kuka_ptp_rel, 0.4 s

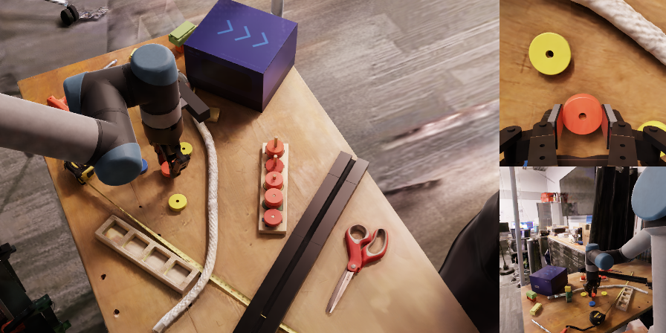R joints -200 -81 121 -130 -90 -20, 484 -38 32, 0 0 -100, -1 -100 0, 33. Camera 81 -807 1181, 37 46 -81, 78 -62 0

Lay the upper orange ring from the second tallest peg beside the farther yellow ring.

PTP_REL {A1 0.00, A2 0.28, A3 0.21, A4 -0.49, A5 0.00, A6 0.00}
GRIP(0.3)
